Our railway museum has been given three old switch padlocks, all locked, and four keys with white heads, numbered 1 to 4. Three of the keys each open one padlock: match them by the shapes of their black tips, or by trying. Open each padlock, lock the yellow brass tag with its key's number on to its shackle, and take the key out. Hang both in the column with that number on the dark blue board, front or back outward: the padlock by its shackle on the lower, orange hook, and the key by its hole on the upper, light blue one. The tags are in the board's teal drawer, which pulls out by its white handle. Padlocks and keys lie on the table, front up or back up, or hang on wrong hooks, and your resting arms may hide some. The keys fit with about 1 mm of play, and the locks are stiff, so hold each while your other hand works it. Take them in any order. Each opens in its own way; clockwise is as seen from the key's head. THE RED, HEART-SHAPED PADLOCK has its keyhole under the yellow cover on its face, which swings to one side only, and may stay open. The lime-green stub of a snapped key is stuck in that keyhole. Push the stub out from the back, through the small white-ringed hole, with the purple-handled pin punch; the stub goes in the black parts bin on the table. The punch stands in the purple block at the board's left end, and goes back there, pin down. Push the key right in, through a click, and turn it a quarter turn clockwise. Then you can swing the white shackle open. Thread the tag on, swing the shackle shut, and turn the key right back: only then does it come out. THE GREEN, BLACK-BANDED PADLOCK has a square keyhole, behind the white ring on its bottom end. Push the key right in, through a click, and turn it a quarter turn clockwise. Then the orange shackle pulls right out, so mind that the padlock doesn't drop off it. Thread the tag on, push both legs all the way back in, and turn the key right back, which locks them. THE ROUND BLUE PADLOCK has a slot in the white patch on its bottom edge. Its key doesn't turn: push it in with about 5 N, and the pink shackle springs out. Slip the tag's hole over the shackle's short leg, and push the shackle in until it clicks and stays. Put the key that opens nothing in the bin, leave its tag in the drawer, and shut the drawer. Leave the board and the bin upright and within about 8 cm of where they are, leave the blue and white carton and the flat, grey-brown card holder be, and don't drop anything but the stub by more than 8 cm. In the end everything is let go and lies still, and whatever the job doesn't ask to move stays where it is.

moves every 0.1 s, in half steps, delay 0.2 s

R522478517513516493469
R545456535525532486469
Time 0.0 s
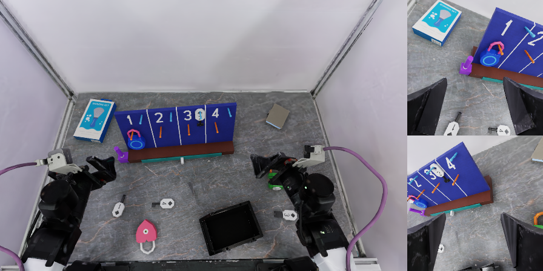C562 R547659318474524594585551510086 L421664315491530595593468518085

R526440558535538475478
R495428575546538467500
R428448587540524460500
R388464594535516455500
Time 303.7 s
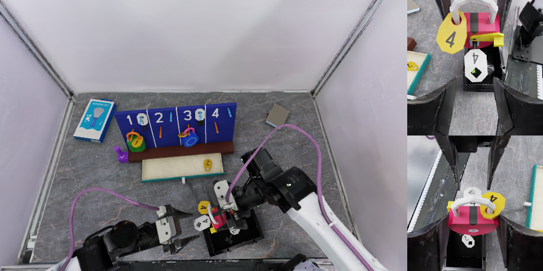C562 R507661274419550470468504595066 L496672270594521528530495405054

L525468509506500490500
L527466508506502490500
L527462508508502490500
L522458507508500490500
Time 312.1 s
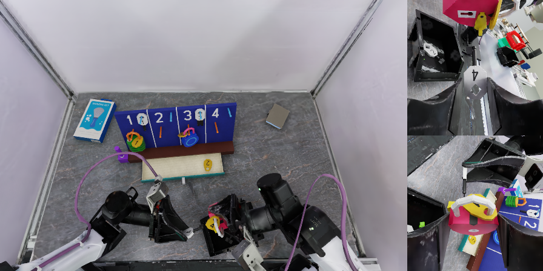C562 R508662272413546483452431554066 L489677265599505484492434426034

R501504494 L480490679614460513490
R503504493 L487464721634452518490
R503502495 L505452733643454531490
R501502496 L512460731641454543490
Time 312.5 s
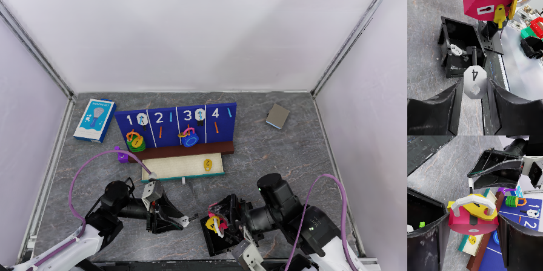C562 R508662271413547482452431555066 L486676285599513501505474404034

L527470715632462556490
L537470703628468565490
L555468684621478573490
L563468674616482578490
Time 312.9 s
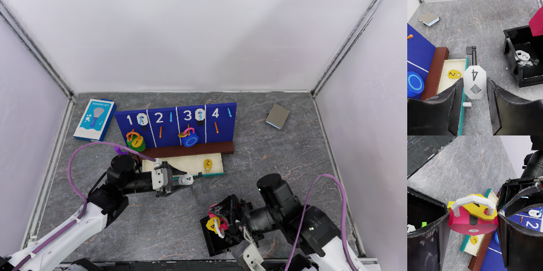C562 R509663271413547482452432555066 L491672309594525522515527405034

L570472662609488582490
L576476653602492585490
L591464637589496574490
L607454625578498560490
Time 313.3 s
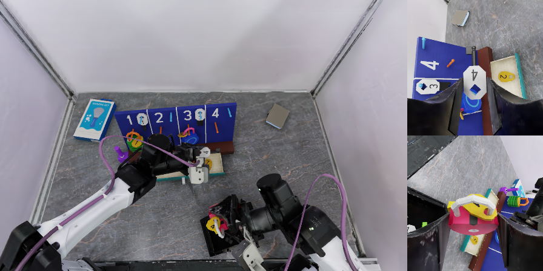C562 R509663271413547482452432556066 L509670332582544537491574434034

L605438599561498533490
L600428579548496512490
L554444564533492503490
L522456561524490498490
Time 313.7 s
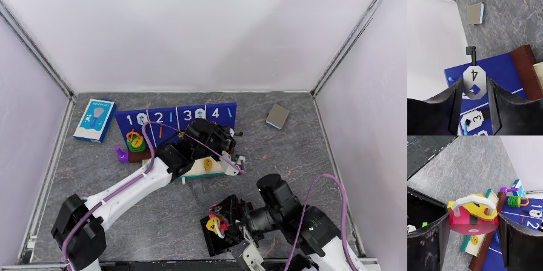C562 R509663271413547482452432556066 L526666342577548543473584454034

L495470559518488498490
L490474562516486496490
L491472558515486494490
L491466551515488494490
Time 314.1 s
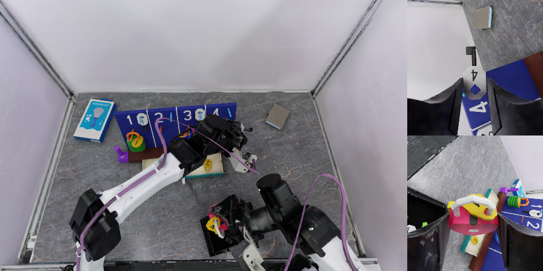C562 R509663271414547482452432556066 L530666344577548543471586458034

L490460545515488493490
L491456543515488493490
L491456541514488491490
L491456541514488491490
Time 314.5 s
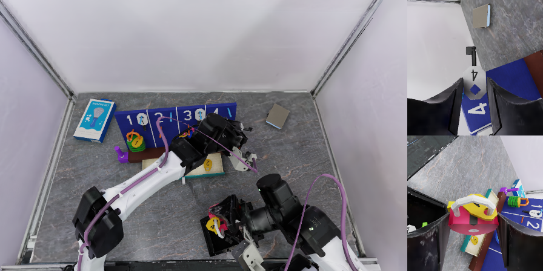C562 R509663271413547482452432556066 L530667346576548543470585458034

L493462539515488493490
L495472530513490493490
L500482518509494496490
L501492506
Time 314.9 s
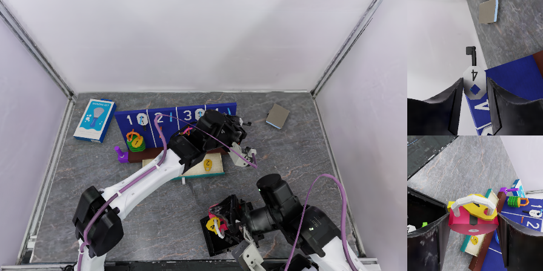C562 R509663271413547482452432556066 L529662350575544549474588461034

hold
hold
hold
L501504498
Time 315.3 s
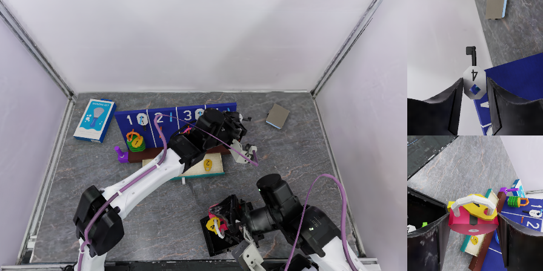C562 R509663271413547482452432556066 L529661351575542551476589463034

L500504498
L500504498
L500504498
L501504498
L501504498
L500504498
L498506500498498500490
L499510502500496502490
L499510502
L499510504
L497508505
L497506503
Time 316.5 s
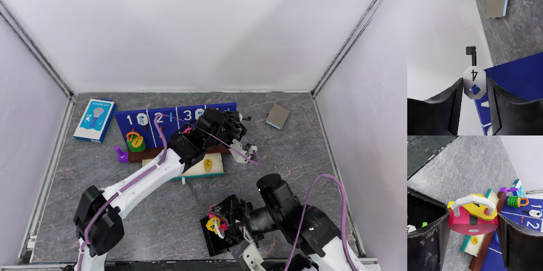C562 R509663271413547482452432556066 L529661352574542552475589463034

L497504503
L497502503
L499502502
hold
